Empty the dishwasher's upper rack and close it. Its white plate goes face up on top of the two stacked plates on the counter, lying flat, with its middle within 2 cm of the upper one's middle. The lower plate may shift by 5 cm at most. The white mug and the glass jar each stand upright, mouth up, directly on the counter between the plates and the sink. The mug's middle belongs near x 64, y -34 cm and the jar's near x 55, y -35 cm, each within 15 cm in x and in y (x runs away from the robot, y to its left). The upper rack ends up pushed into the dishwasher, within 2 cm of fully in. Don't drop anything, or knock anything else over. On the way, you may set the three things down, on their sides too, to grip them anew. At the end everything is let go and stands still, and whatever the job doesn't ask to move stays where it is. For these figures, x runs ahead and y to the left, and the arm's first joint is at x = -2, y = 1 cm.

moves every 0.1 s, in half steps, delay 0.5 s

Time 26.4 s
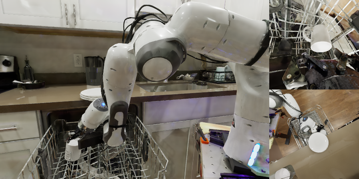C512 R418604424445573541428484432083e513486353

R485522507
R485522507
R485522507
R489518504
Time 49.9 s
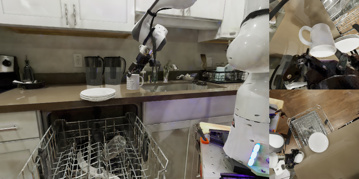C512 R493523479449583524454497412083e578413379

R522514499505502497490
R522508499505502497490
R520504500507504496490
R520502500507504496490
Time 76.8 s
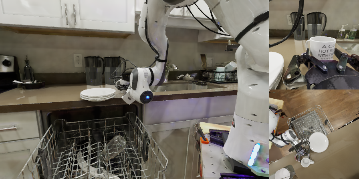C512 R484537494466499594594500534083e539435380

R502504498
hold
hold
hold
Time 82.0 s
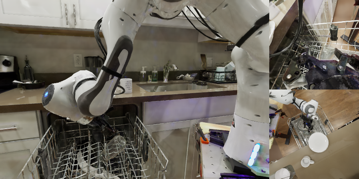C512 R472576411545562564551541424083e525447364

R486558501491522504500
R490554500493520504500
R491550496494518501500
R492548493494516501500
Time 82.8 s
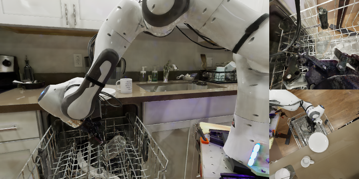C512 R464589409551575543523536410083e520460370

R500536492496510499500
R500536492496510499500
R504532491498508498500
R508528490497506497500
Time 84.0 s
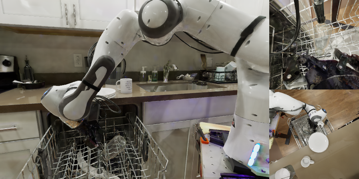C512 R460596411550579534512533406083e518467374

R502490498
R502490498
R502494500
R502498502
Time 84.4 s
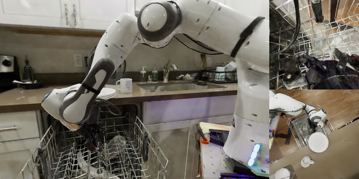C512 R461599410552579532511531406083e518469374

R503498503
R503498503
R503498503
R503498503
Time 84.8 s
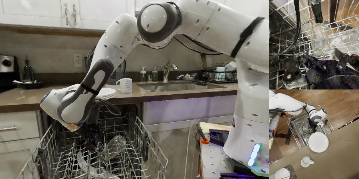C512 R461599409553578533511532406083e518470374

hold
hold
hold
hold
R509510502
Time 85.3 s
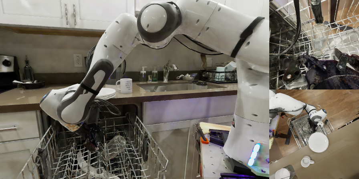C512 R461599409553578533511532406083e518470373

R518520506500498502500
R530540516
R537554521501496504500
R528548518501496504500
R527548519499496504500
R520546518499494504500
R512538518499496504500
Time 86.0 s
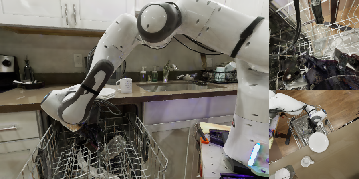C512 R463599410554578533511532406083e518470374

R510538518501496504500
R508536519501496506500
R506534517501496506500
R508534517501496506500
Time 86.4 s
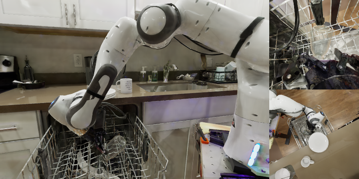C512 R468605412554577533512532406083e518470374

R505530513501496504500
R503528514499496504500
R503528514499496504500
R501528516499496506500
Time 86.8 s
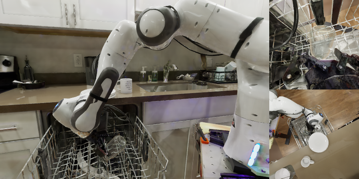C512 R471609414554577533512532406083e518471375

R501526514499494506500
R498522511501494504500
R498518509501496504500
R495516507
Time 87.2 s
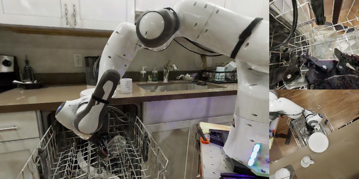C512 R472611414554577533512532406083e518472376

R493514508501496504500
R493514508501496504500
R495514505499496504460
R496512501498498502460
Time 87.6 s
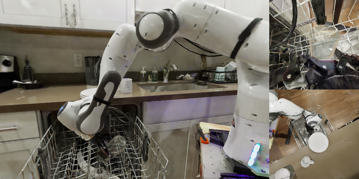C512 R473613415554578533512532406083e518473376

R500506498498500502460
R500502498498500502460
R499502496498500502460
R499502496498500502460
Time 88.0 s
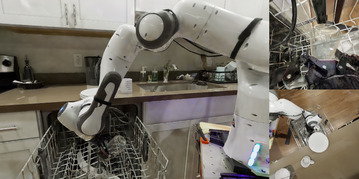C512 R473613416553578535513533406082e518473376

R499502496
R499502496
R499502496
R499502496
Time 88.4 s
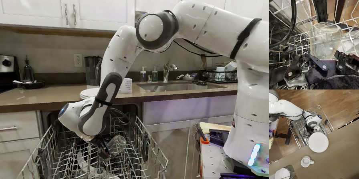C512 R473614417552578535513533406073e518473377

R499502496
R499502496
R499502496
R499502496
R499502496
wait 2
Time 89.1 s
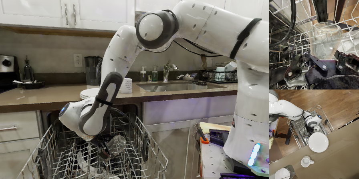C512 R473614417551579534513533406073e518473378

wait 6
R499496496
R501490496
R503472495
R505454495
R509422496
R514392497
R520364496504502499490
R527348494506502501490
R535348493514504509490
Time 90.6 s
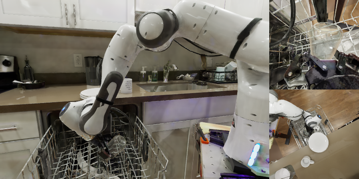C512 R473614416550579534513532406073e518471378

R543356489518504517490
R550374483526504525490
R555388478529504531490
R558398475534506534490
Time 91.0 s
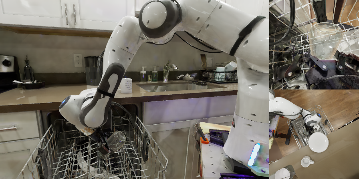C512 R472605415549581534512532406074e521463377

R559400477535506538490
R555400480537508539490
R552398483535508540490
R548396486535508540490
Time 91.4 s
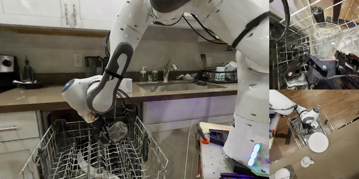C512 R474590412540584538505539408073e528447374

R543396489535508542490
R539396490536510544490
R537396490536510544490
R533396493536508544490
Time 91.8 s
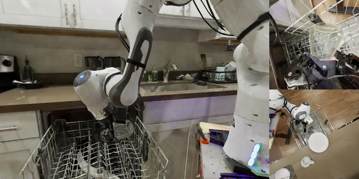C512 R480582406523584549493552415073e536433367

R531394500538508545490
R530390524542510544490
R528388543543510546490
R524386575543510546490
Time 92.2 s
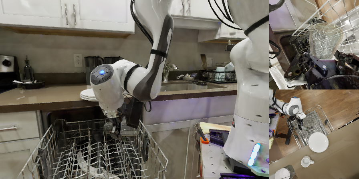C512 R486573401508579561478561424073e546423360

R525384599543510546490
R522386612540510545490
R520390612538510543490
R513400599534508536490
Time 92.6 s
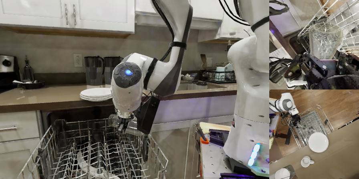C512 R492565397494571570462563433073e555417356

R511402600532508536490
R509400602534508536490
R509404598532508534490
R509402602534508534490
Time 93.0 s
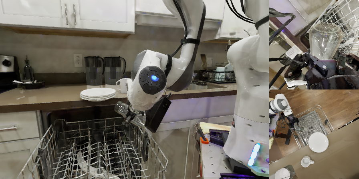C512 R497556406483557580446563444073e562414356

R512400604534508536490
R509402598534508534490
R511400600534508534490
R511398602534508536490
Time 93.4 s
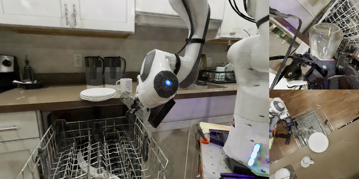C512 R501549417477545586434558452073e566412357

R510400596534508534490
R513400598534508536490
R513398601536508535490
R510404596536508533490
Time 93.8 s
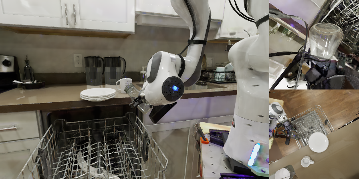C512 R504543428474532591425552460073e567412359

R513406599536508533490
R511406602536508533490
R510410596535508531490
R506412603538508533490
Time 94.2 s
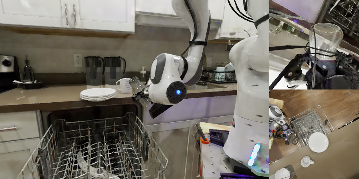C512 R508535439472519594416543466073e568412362

R501414610540508534490
R495422603537508531490
R486438609537508529490
R481452612535508531490
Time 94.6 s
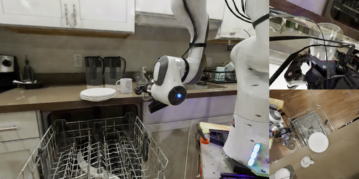C512 R512529449473506596409532472073e566413364

R479458615536508533490e511564678
R479466615534510536490e513574679
R481472610532510534490e515580668
R483478602529512531490e512578645
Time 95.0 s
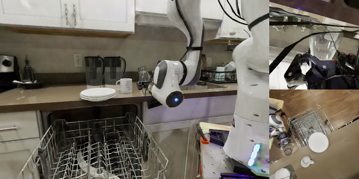C512 R515523460476493597405521478073e562415369

R488480586526512525490
R487478566523512520490
R486470550521508514490
R488462541521508512490
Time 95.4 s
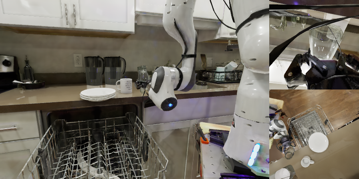C512 R513523469476483596403514479073e561421385

R492456540523508511490e508532539
R497456542523508511490e513532540
R501458545522508510490
R505460542520510506490
